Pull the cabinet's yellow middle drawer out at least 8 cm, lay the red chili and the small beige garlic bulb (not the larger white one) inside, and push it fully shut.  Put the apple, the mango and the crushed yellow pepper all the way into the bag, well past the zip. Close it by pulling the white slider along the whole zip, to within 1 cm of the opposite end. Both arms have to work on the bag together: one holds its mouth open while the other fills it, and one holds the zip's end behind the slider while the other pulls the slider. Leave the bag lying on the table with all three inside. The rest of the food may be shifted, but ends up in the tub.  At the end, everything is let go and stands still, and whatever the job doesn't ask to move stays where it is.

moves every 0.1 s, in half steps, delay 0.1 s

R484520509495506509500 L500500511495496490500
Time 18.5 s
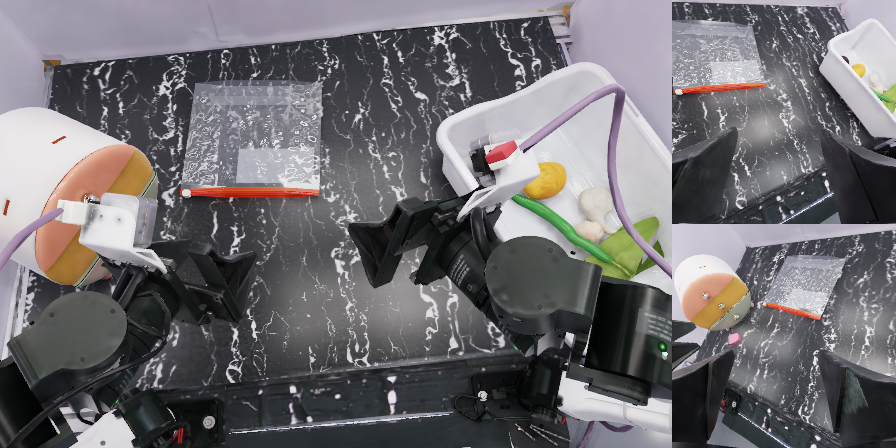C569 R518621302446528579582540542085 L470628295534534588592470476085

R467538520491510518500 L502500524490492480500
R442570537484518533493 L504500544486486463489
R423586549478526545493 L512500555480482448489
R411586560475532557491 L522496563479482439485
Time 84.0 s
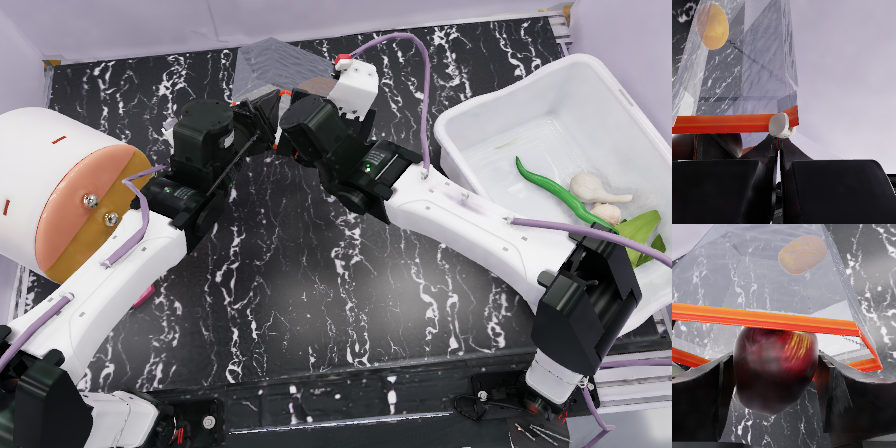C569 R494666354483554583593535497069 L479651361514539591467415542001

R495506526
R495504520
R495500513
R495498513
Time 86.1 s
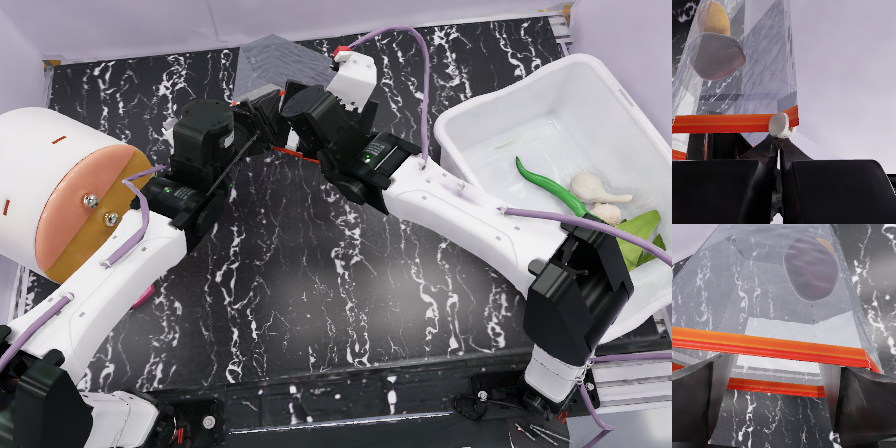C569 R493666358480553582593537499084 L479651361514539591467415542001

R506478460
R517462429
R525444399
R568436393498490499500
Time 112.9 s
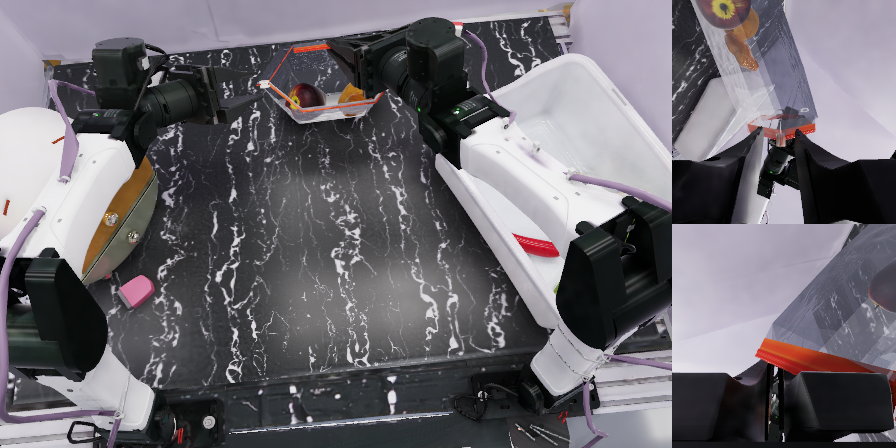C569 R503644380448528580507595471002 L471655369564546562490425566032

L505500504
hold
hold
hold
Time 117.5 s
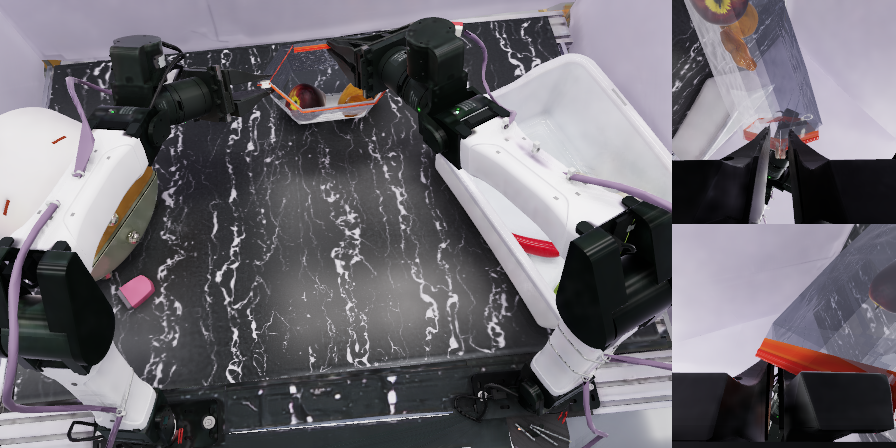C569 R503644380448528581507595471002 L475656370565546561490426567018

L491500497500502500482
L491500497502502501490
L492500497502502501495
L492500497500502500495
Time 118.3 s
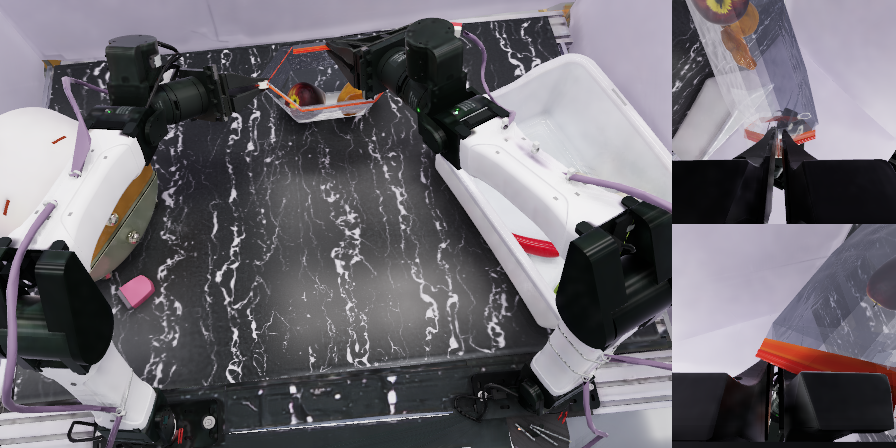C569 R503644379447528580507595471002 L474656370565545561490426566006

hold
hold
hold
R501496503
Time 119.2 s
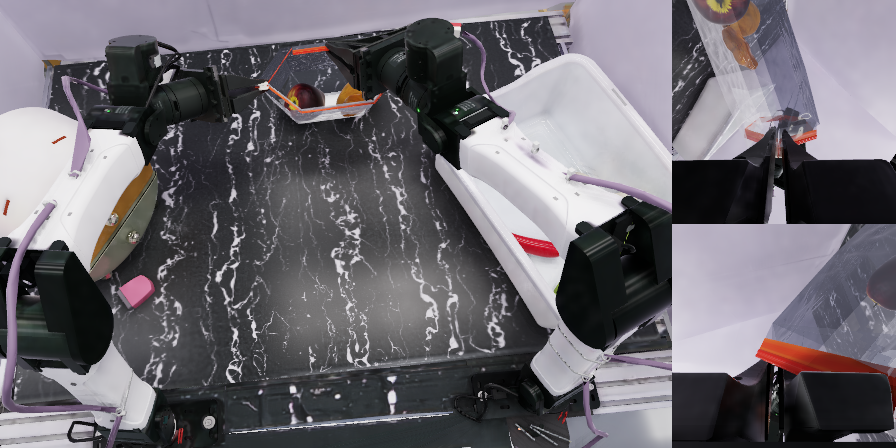C569 R503644379447529580507595470002 L474656370565546560491426567006

R501496503
R501496503 L500500500500498500514
R501496503 L500498500500498500513
R501496503 L500500500500498500512
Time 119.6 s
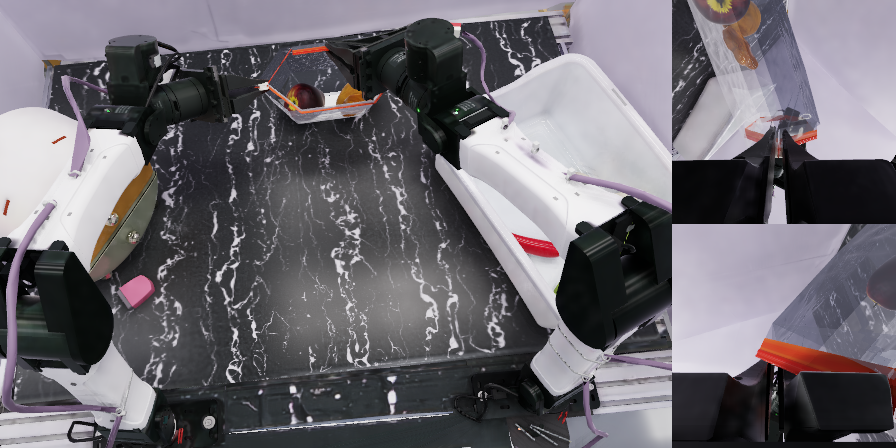C569 R503644379447528580507595471002 L474656369565547559491427567012

L501492504
L500490506
L500490506505498498500
L500490506
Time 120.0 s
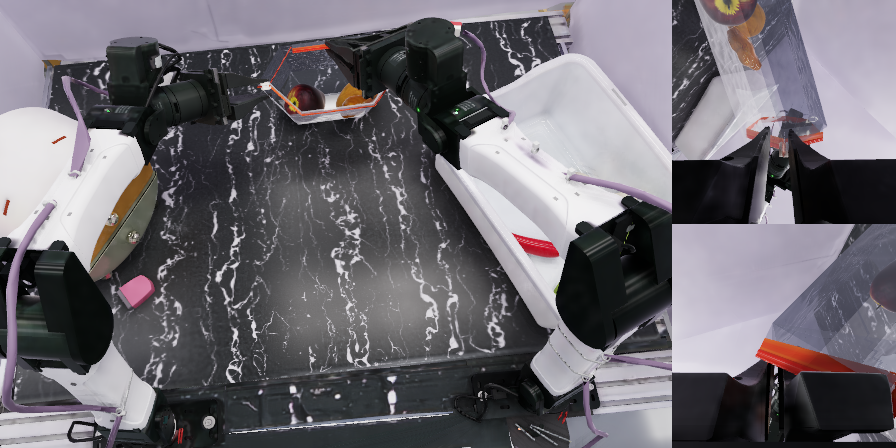C569 R503643379447528580506596471002 L474657369565548559492428568018

L494492506
R501506498 L488492504
R499506497 L488492504
R499506497 L490492503
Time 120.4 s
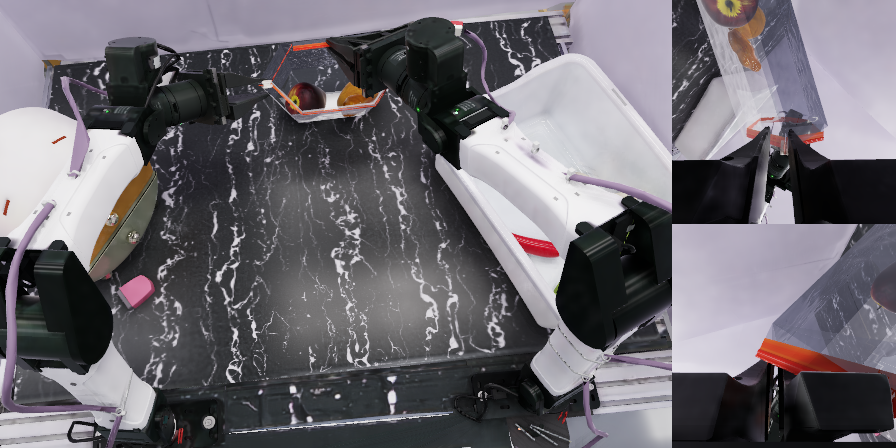C569 R503643380448527581506596472002 L473657369565548559491427568018

R499506497 L497490501
R499506497 L503490499504502499482
R499506497 L503490499504502499482
R499504497 L503490499504502499490
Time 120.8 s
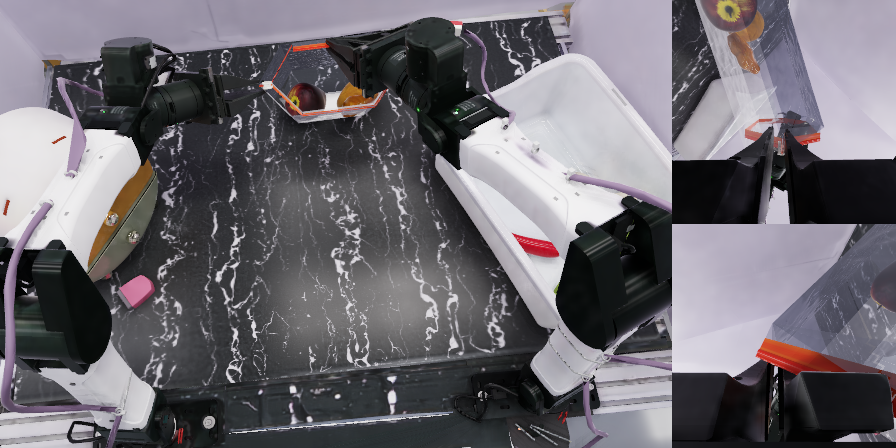C569 R503643380448527581506596472002 L472657370564547560490427567007

L503496497
L503496497
L503496497
L503496497
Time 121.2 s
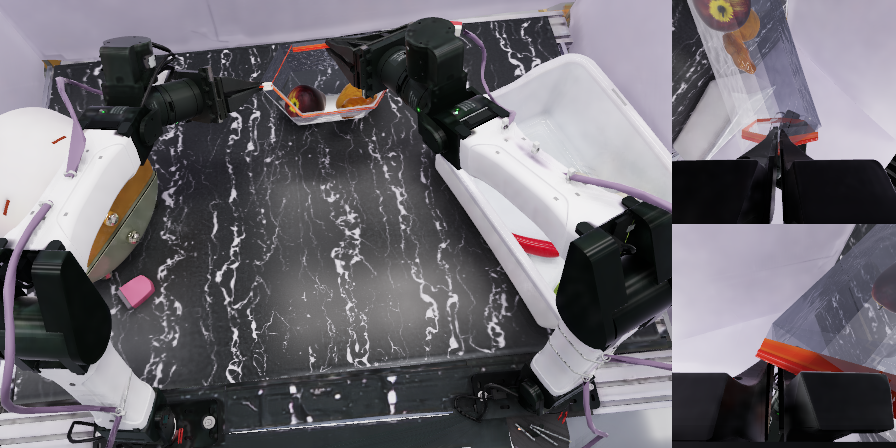C569 R503643379447527580506596471002 L472657370564547561490426567002

L503496497
L503498497
L503498497
L503498497
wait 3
R500502500500500500529
R500502500500500500529
R500504500500500500524
R499512502
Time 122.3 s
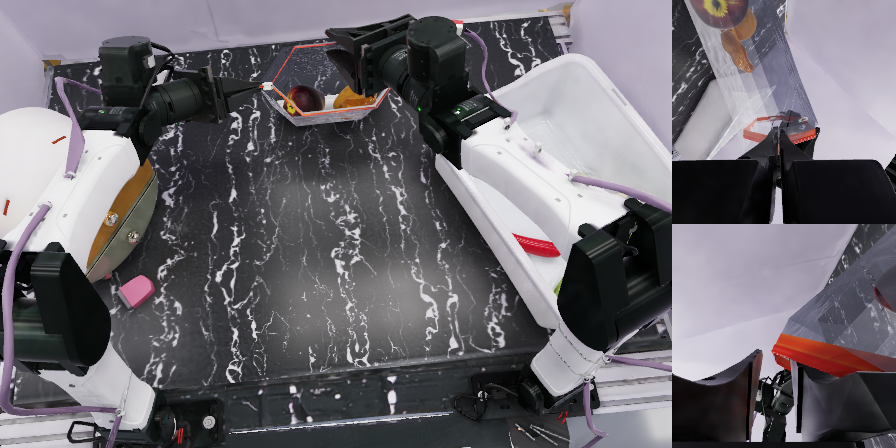C569 R503642379447527581506596472029 L472656370564546561491426566002

R499514502
R499514502
R499514502
R510508483
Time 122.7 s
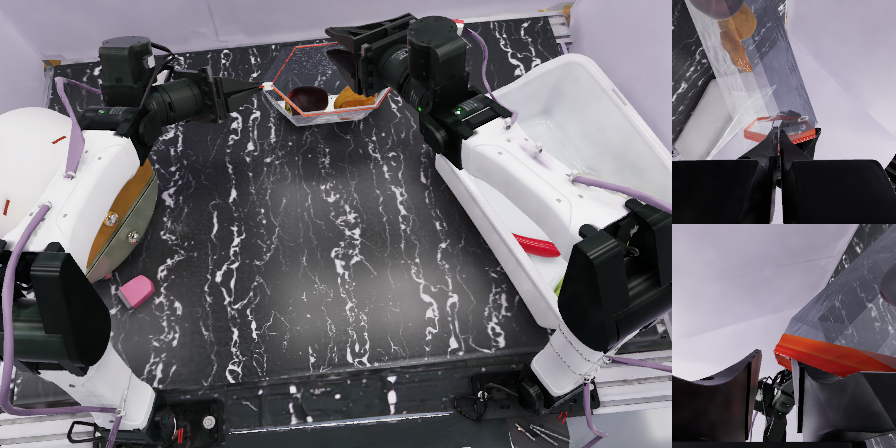C569 R503642379447526581506596472029 L472656370565546561491426566002

R524500462
R524498439496502499500
R519488424496504499500
R484488424492506497500 L499498502508496501500
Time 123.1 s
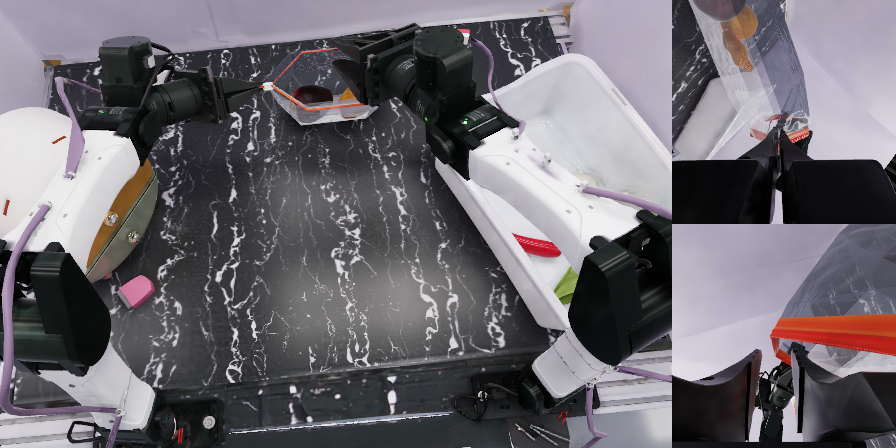C569 R506642375448528581506596471029 L472656369565546560491426566002

R456504427486510493500 L499494502516492503500
R450524444484508492500 L499492504516492503500
R448538450478510490500 L497480508523488506500
R456530457481516489500 L497476514526484509499
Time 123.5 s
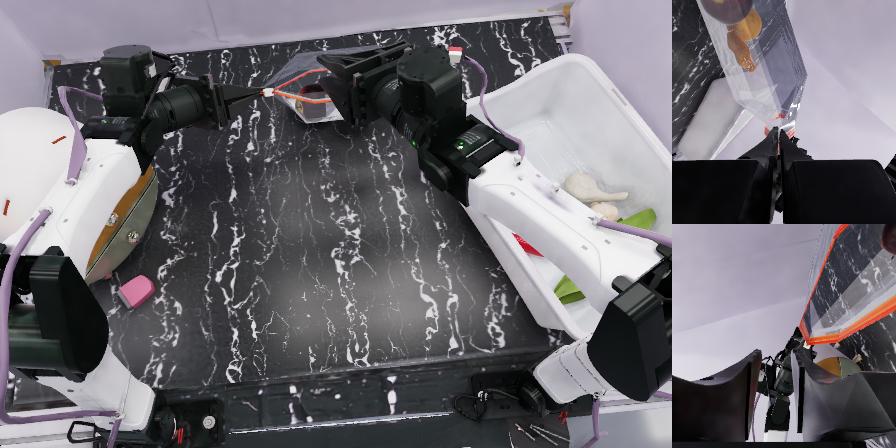C569 R499640364449530580507595469029 L472657368565544562491424564002

R466518469484516492500 L497480514524484509499
R457514466486514493500 L495474515526484509499
R461522471486512491500 L491472518527484508499
R464528476484514490500 L491474518527484508499
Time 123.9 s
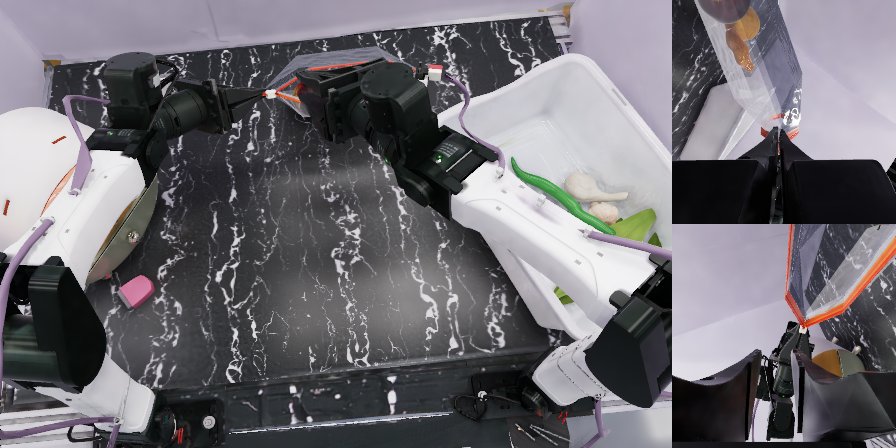C569 R493640358453535581507593463029 L473657367562541567491419558002

R468534482485512488500 L494472517525486507499
R470540489485510488500 L496472518521488506499
R476542496487508489500 L494472517518490504499
R478538496489508490500 L492474516513490505499
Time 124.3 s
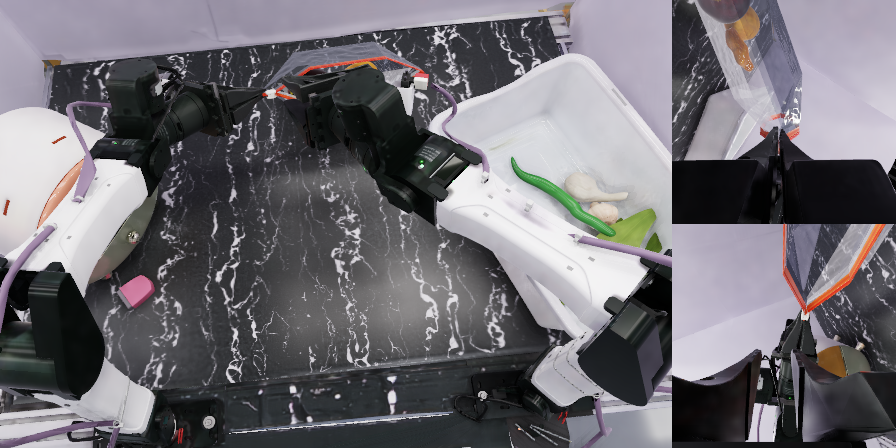C569 R488639355457539581507591460029 L473657368559538571491416553002

R476536496491506490500 L493478514511490504499
R477532494491506490500 L493478513511492504499
R477530494491504490500 L496480511511494504499
R477530494491504490500 L497484508508496503499
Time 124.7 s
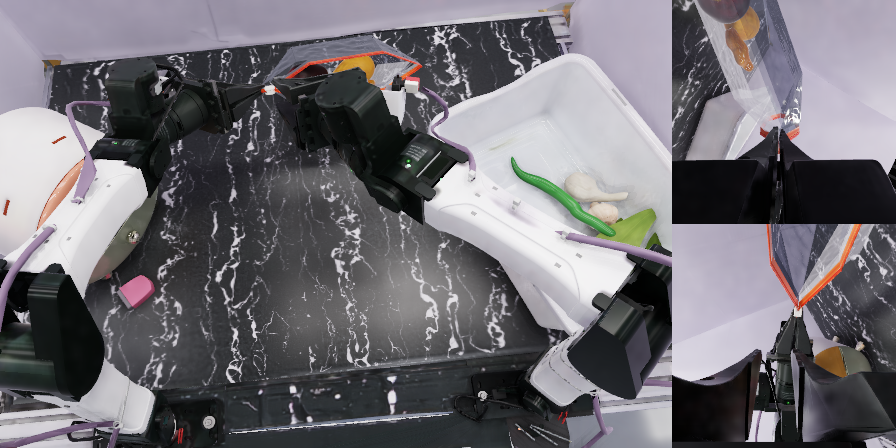C569 R485640355459541581507591458029 L472655369557537574491414550002

R480532495493504491500 L498492506
R487534495493504491500 L499496502
R491534497493502491500
R492532497493502491500
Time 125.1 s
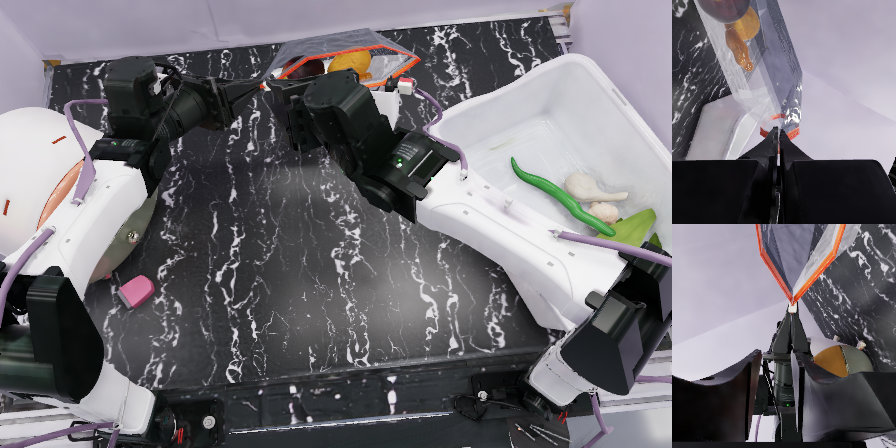C569 R484640354460542581507590457029 L472654369555536576491413548002

R492530497494502492500
R492530497494502494500
R492528497494502494500
R496520499496500494500
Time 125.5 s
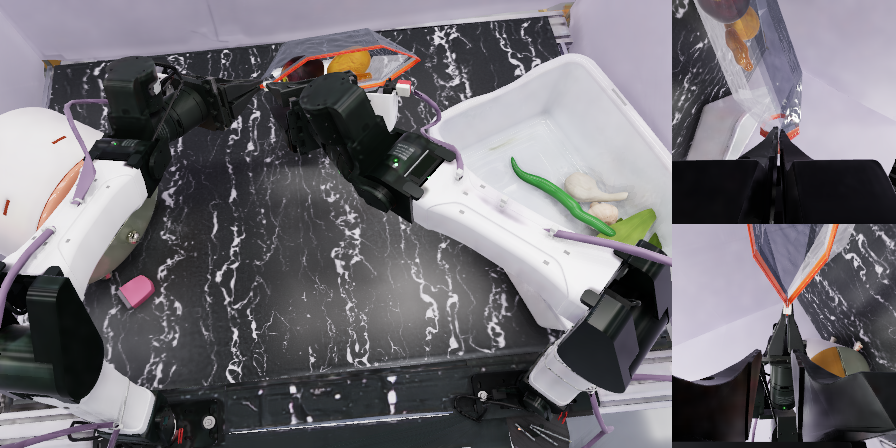C569 R483642354461544581508589455029 L472654369555536576491413548002

R498506499
hold
R500494500
R500496500
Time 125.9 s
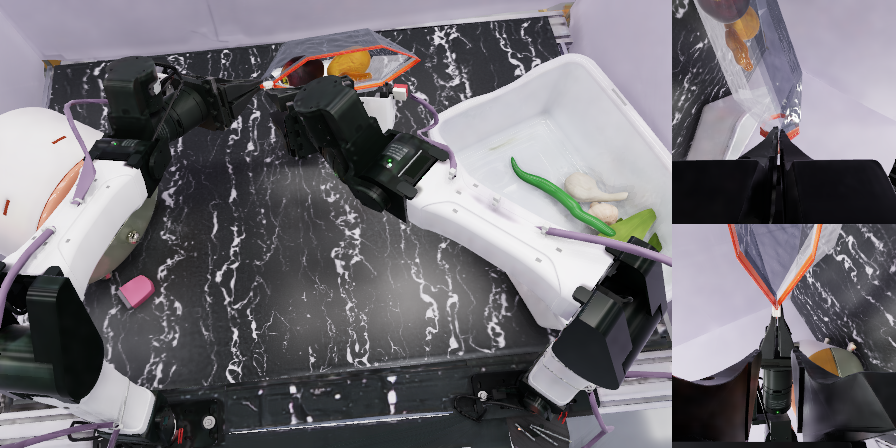C569 R483644354462546580510588454029 L472654369555536576491413548002

hold
hold
hold
hold
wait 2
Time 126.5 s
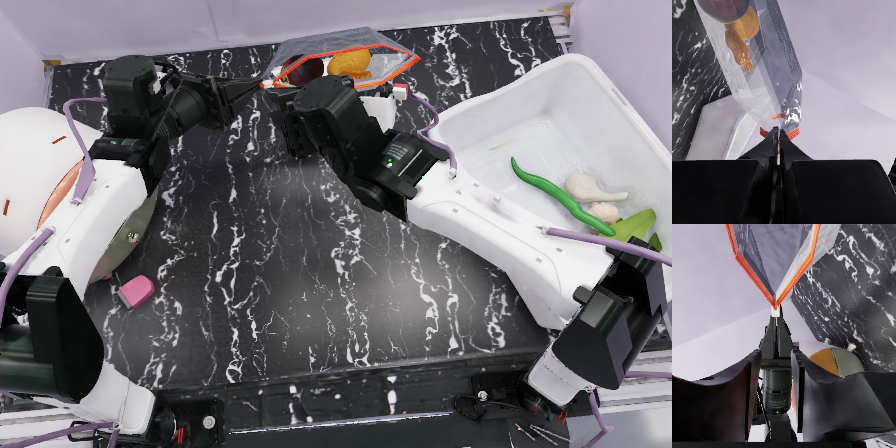C569 R483644354462546580510588454029 L472653370555535576491412547002

hold
R499506515501498504500
R498514529500496506500
R493524542499494508495
R493534550497494508495
R493532542497494508500
R490522535500494506500
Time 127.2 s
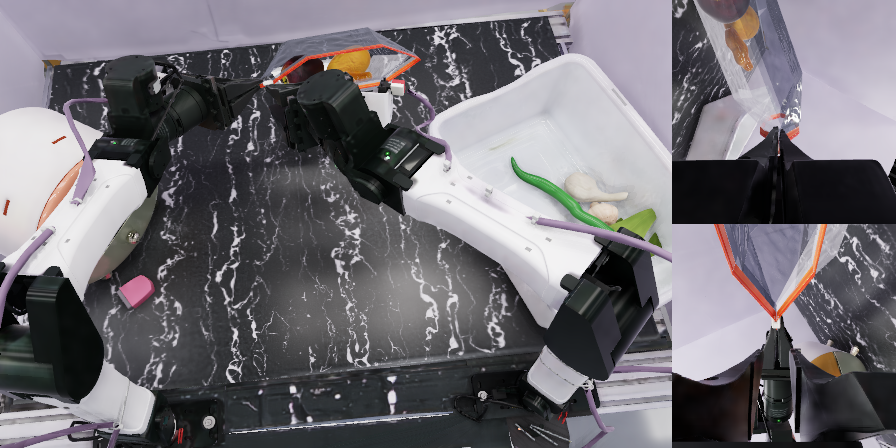C569 R482647358461546580508588453025 L472654370555536576491413548002

R486506527502494507500
R484502526502494505500
R489502524501496504500
R491500524
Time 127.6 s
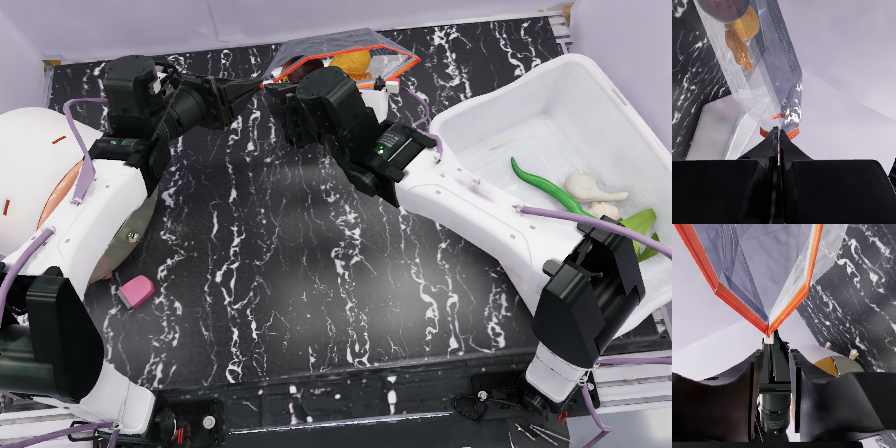C569 R481650361459546579508588453025 L472654369555536575491413548002

R494500523
R492500527
R492506527
R494504523
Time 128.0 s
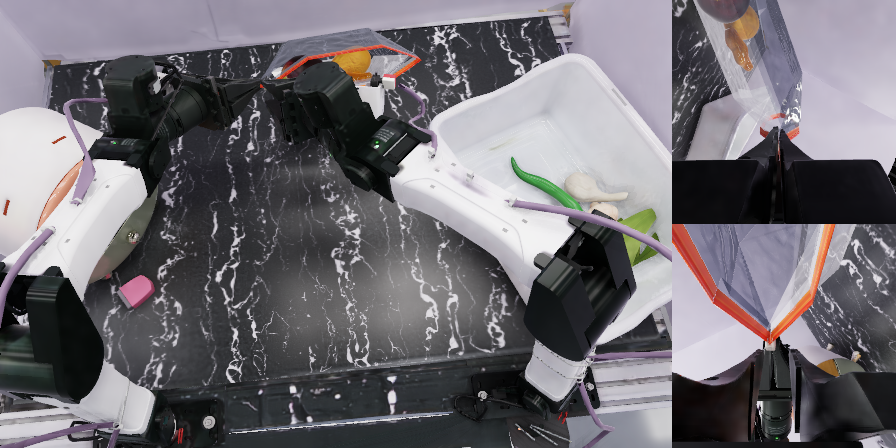C569 R480651363459546578508588452025 L472654369555536575491413548002

R496500518
R497496514
R497494514
R500494513
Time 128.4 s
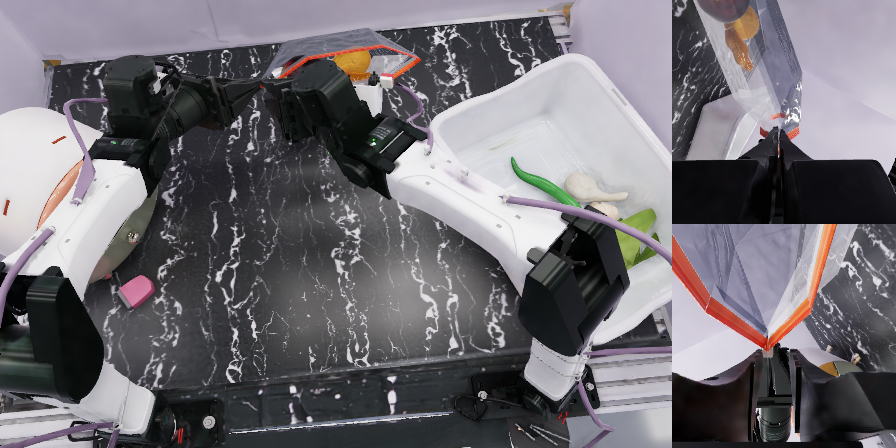C569 R479652364459547578508587452025 L472654369555536575491413548002

R498496512
R500498506
hold
hold
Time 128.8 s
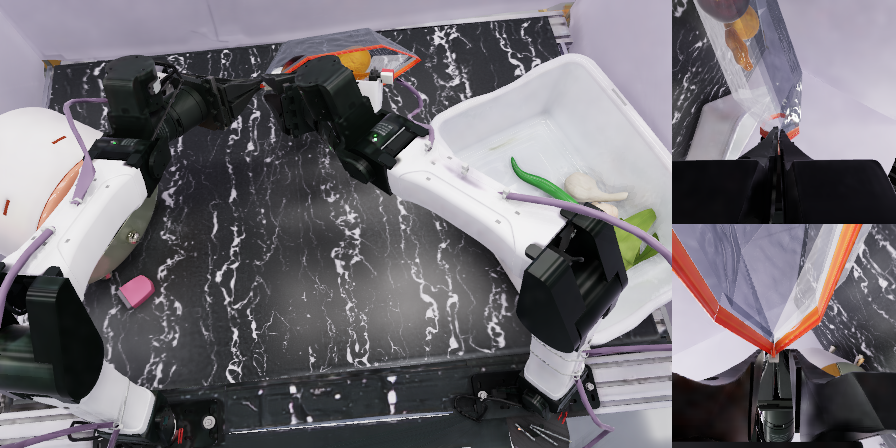C569 R479651366458545578507588453025 L472654369555536575491413548002

hold
hold
hold
R500502500500500500475
R500502500500500500475
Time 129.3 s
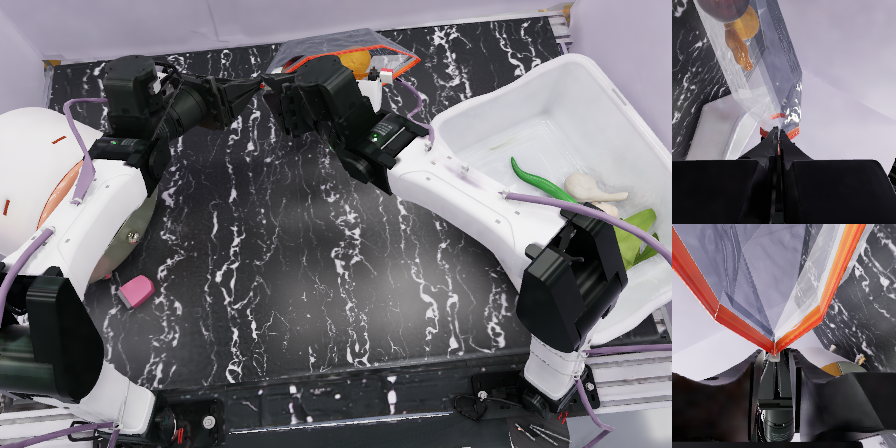C569 R479651366457545578507588453020 L472654369555536575491413548002

R500502500500500500485
R502502501500502500494
R503504499500502500494
R502502501500502500494
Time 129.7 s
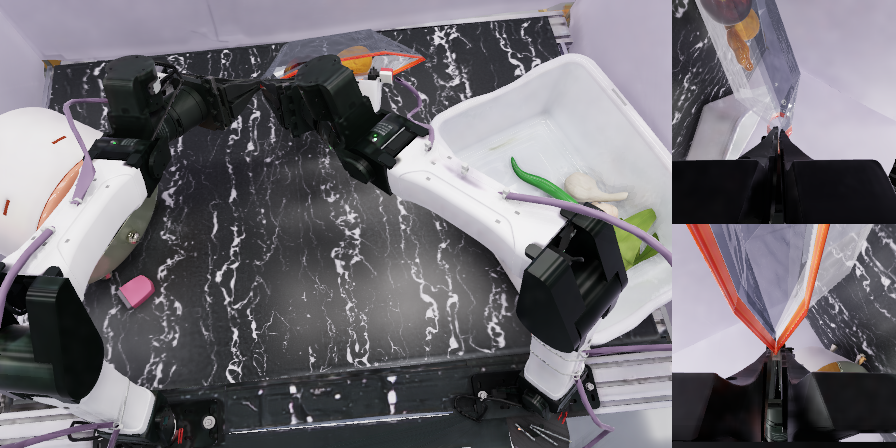C569 R479651366457545578507588453007 L472654369555536575491413548002

R512504502
R524504504
R542504508
R560506511
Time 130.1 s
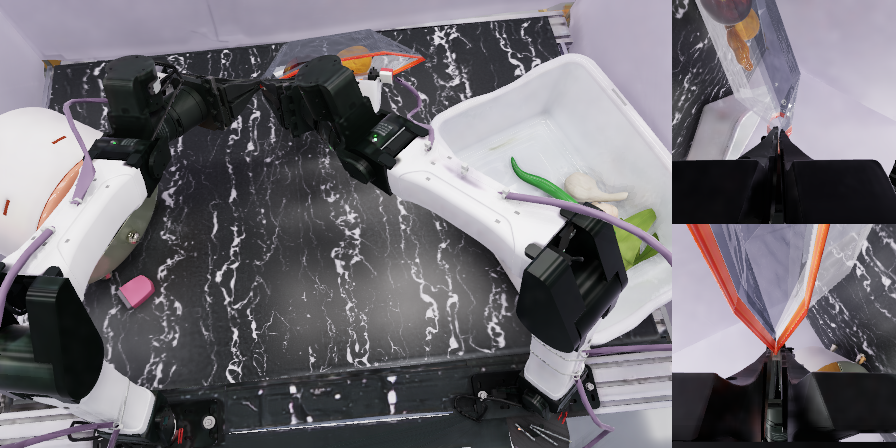C569 R479651366456544578506588454007 L471654370555536576492413548002

R584506515
R601506521498504493494
R611506527499508491494 L495498502
R613506530501508492494 L492498504
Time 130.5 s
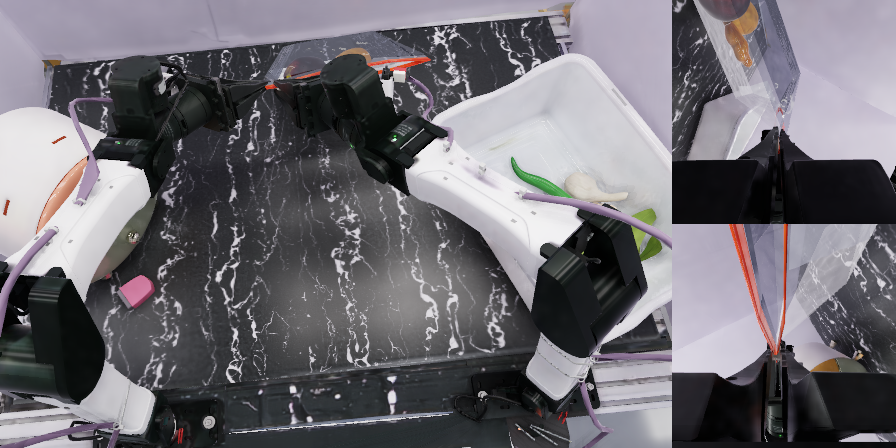C569 R485651367452544576506588453007 L474654369556536575492413548002

R611506527501510492494 L492500504
R610504526501510492494 L492498504
R608504524500510494494 L492500504
R608504524502510494494 L492500504
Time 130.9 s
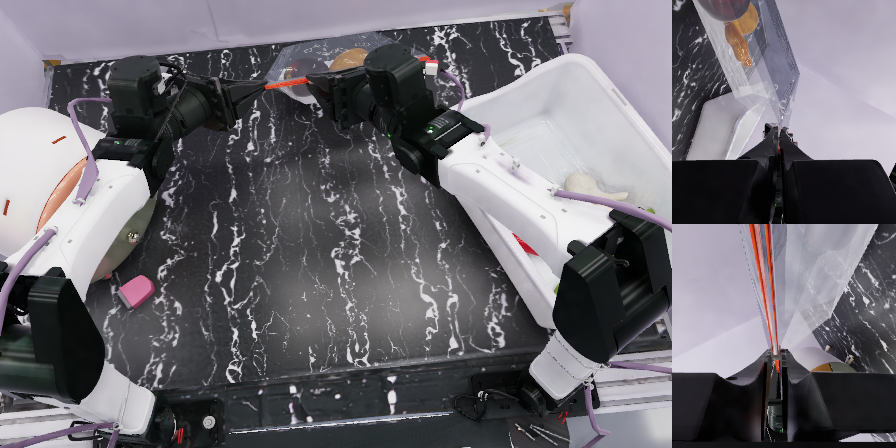C569 R497652370452544576506588453007 L473654369556536574492413548002

R609502522502510494494 L494500504
R607502521502510494494 L496500505
R603500520502508494494 L496500505
R604500518502508494494 L496500505
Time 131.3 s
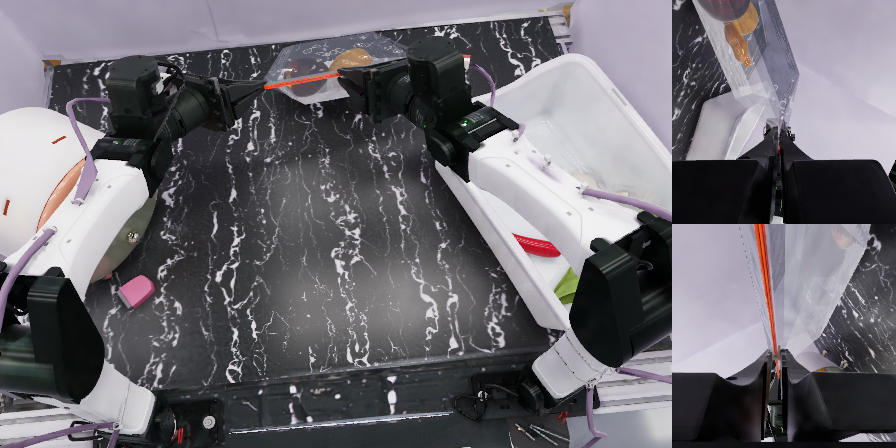C569 R509653373453544576506588453007 L473654369557536574492413548002

R602500517502508494494 L496500505
R601498515502508494494 L496502505
R599498514502508494494 L497502503
R596498511502508494494 L497502503
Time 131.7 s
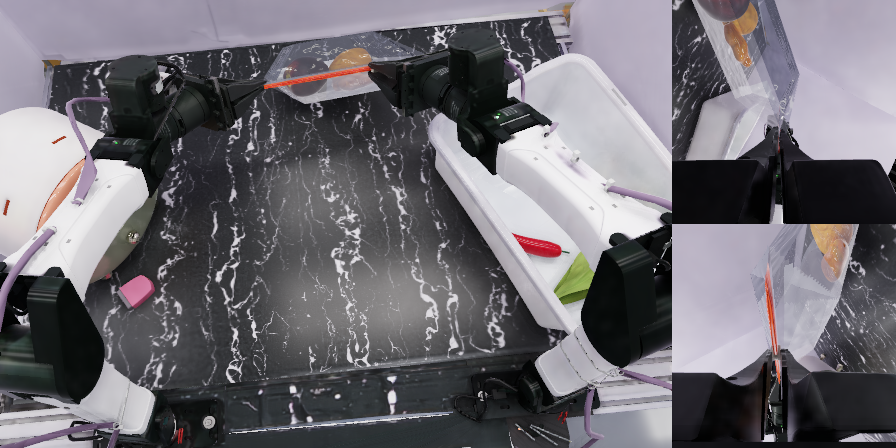C569 R521654377453545576506588453007 L473653369557536574492413548002

R576496506502508494494 L497504503
R569496503501508496494 L497504503
R561496503501506496494 L497504503
R553496500501506496494 L497504501
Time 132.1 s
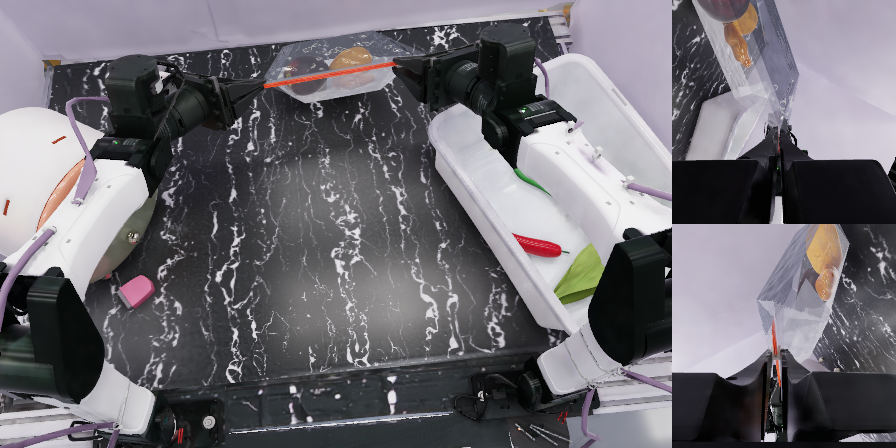C569 R530654379454544577506588453007 L473653369557535574492412548002

R549494498501506496494 L497504501
R544496496501506496494 L497504501
R542496496501506496494 L497504501
R536496494501506496494 L497506501
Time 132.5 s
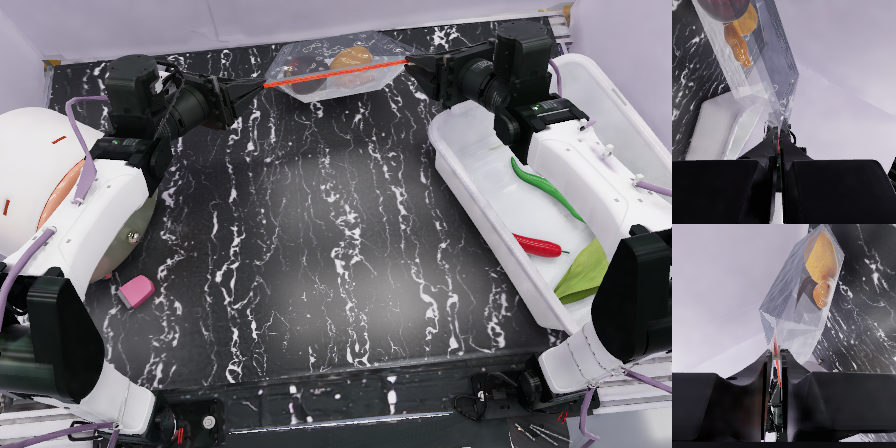C569 R535654380454544577506588453007 L473653369557535575492412547002

R534494493501506496494 L499504502
R534494495501504496494 L500504500
R536494494501504496494 L500504500
R536494494 L500504500
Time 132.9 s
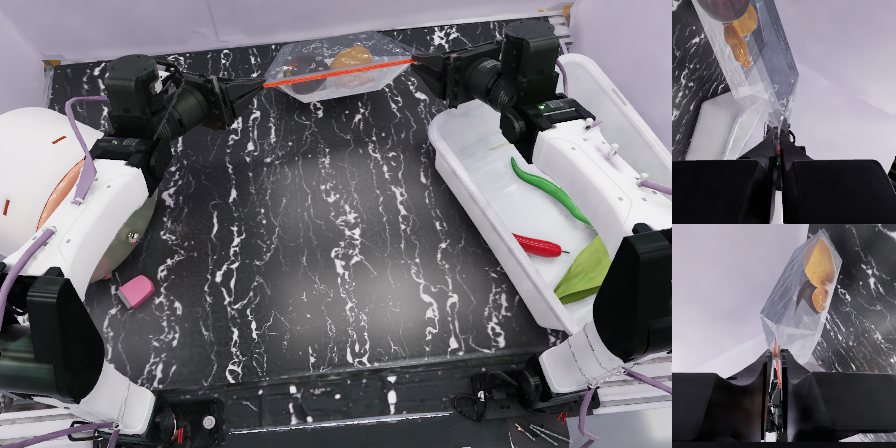C569 R537655381455544577506588453007 L473653369557535575492412547002

R530494494 L500506500
R526494492 L500506500
R526494492 L500506500
R526494492 L500506500
R526494492 L500506500
R526494492 L498504499
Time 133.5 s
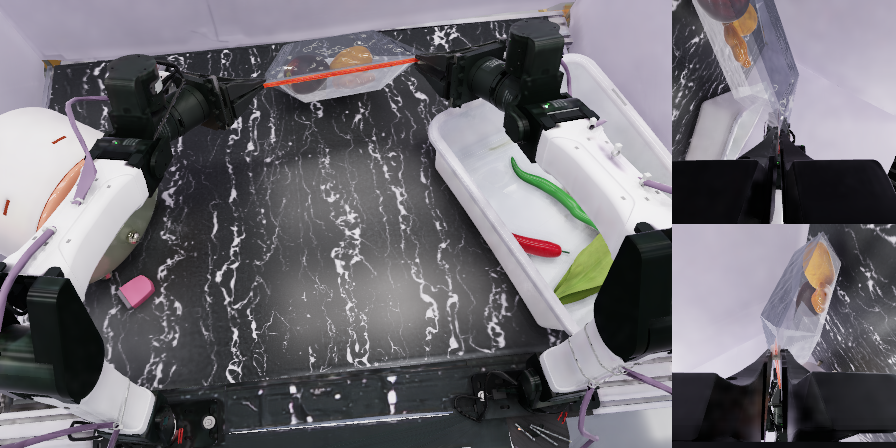C569 R538655381454544577506588453007 L473653369557535575492412547002

R524494494501506496494 L497504501
R519494494501506498494 L496504501
R515494499 L492504504
R512496502 L490506505
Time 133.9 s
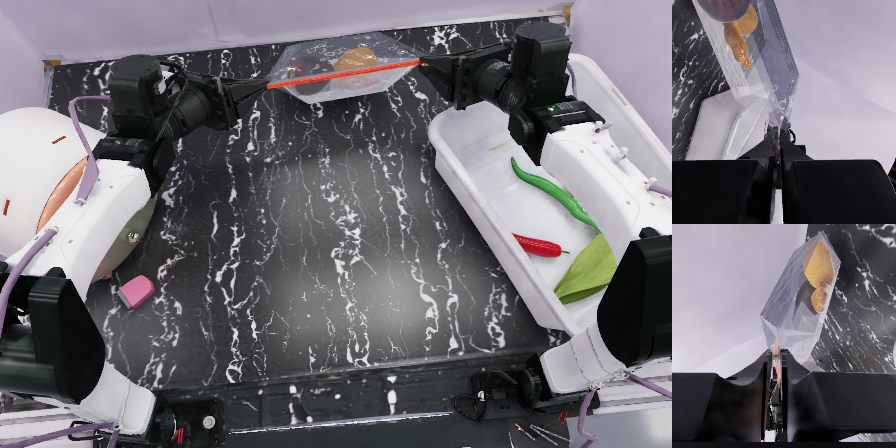C569 R540654379455544577506588453007 L474653368558535574492412547002

R511498506 L488506504
R509498505 L488504504
R509498505 L490504505
R509498505 L490506505
R509498505 L490504505
R509498505 L490504505
R509500505 L490504505
R509500505 L490504503
R509500505 L490504503
R509500505 L492504504
R509500505 L490504503
R509500505 L490504503
R502500505 L490504503
R497500503 L490504503
R497500503501504498518 L492504504
R497500503501504498518 L490504503
R497500503501504498516 L492504504
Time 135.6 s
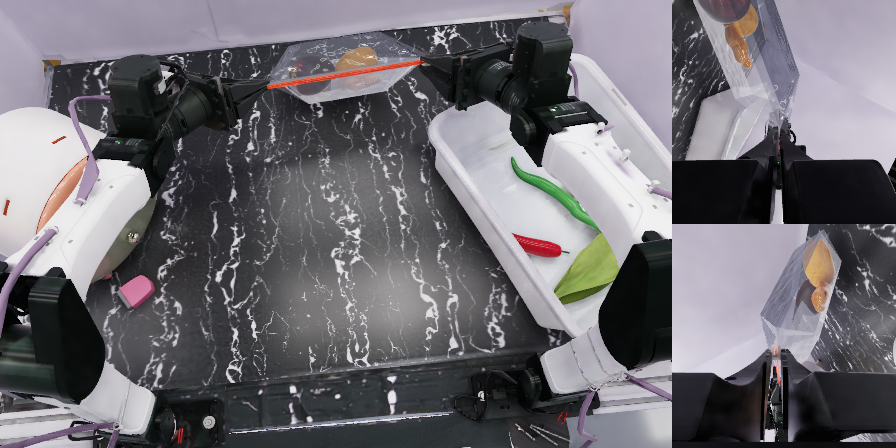C569 R542654380457544579506588453015 L472653369556535575492412547002

R471502492497492501500 L522498491501508496499
R443504482496482505500 L562490475504522495499
R443504482496482505500 L570490472505526493499
R451504483496484505500 L550490478505522493499
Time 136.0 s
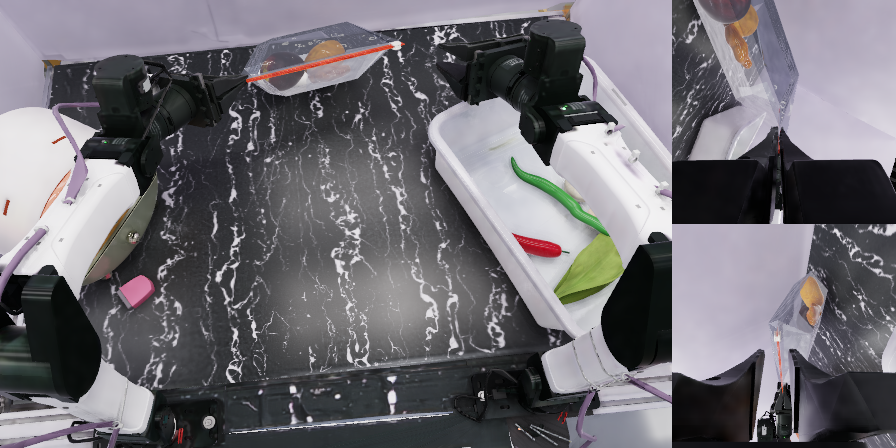C569 R546653382464544582505589454023 L467655372548538579490413548002

R478494471496488505500 L524492487504514495499
R507484458496494505500 L506494494504508495499
R533472431
R550462407
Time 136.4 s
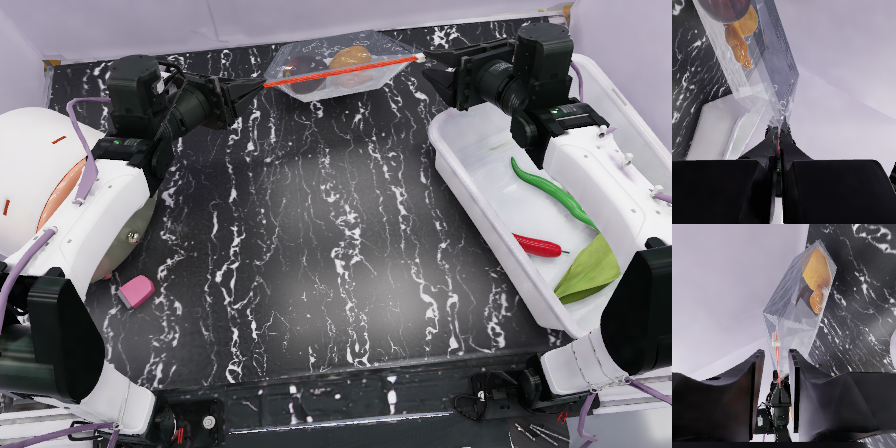C569 R541653377458545579507588453023 L473653369556535575492412547002

R578472390489502490507 L499522491500494500500
R595492381477502475507 L503542484499488502500
R603522373464502464510 L511566470501480503500
R603550365455502460505 L517566466509472505500
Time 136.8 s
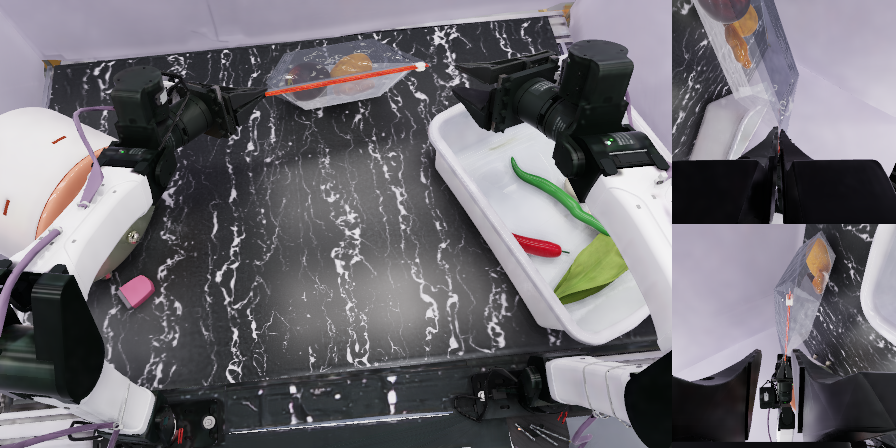C569 R552644362461547579509587452030 L473659367556536575491413548002

R603556360451502459508 L520562462515468505499
R603550359451500459505 L515562469519462507499
R606542357452500457508 L499564480519460507499
R607540355452500455505 L488562487519458507499
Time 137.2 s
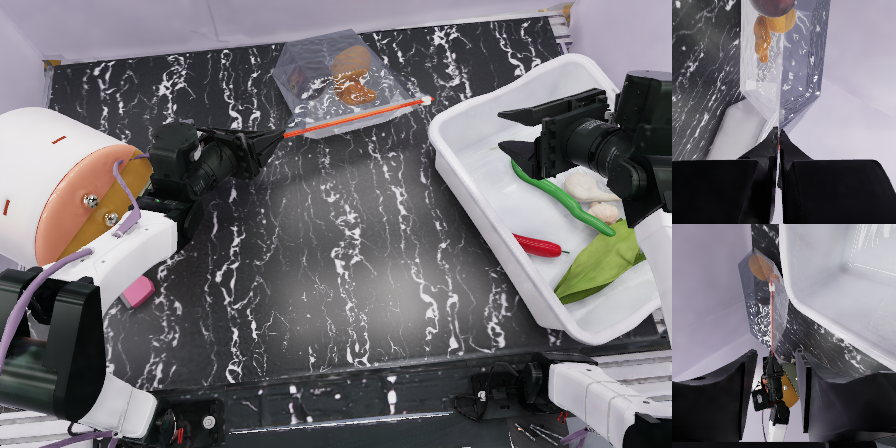C569 R567649343474567569522574437039 L479674357550536579489412547002

R606542351449500452509 L478556496518460504499
R608544347447500451507 L475564499516464503499
R609544348445502451510 L470576500511466504499
R612544347445502451506 L469580497509468505499
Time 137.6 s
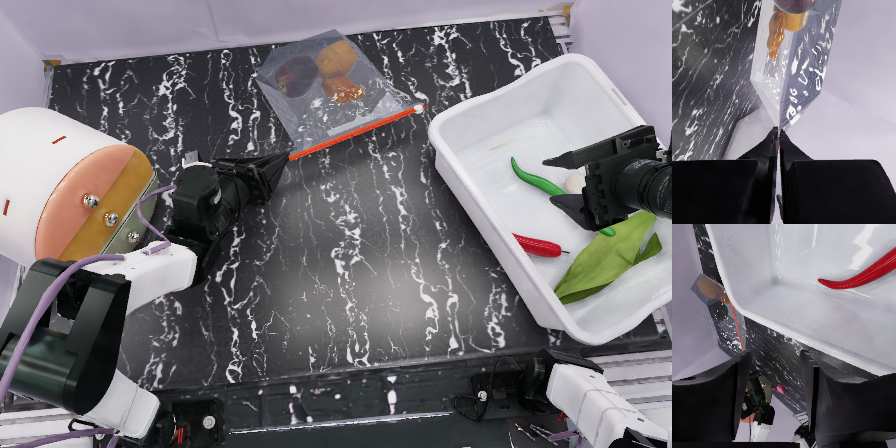C569 R583652324491583556534555424049 L479684353539531587486409539002

R611548349448500454507 L469568497509470505499
R611546350453498460500 L471558498511472504499
R610554357453498460508 L475540499509476503499
R608568358448496460506 L476534502508478503499
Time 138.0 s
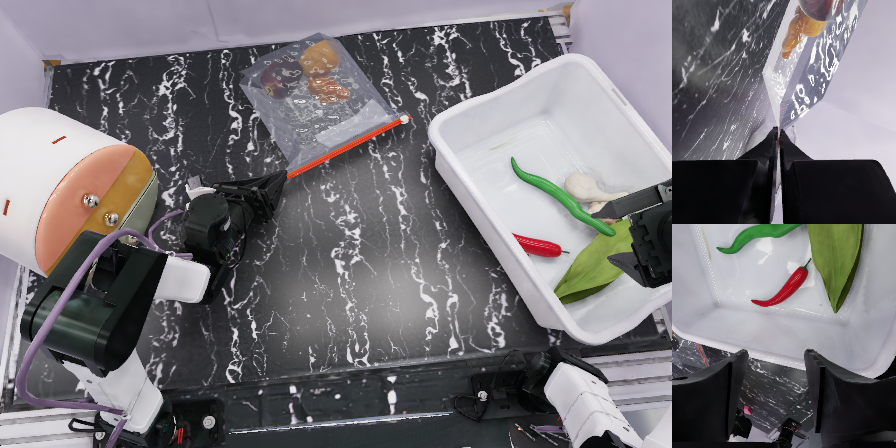C569 R601656305513591540539533414057 L477695351532529590484408535002

R592584380449494465507 L478524503505480504529
R579588399453492471500 L481520506501482504529
R557588435468492478500 L481512489499486504524
R546582461480494484500 L481506470496490505500
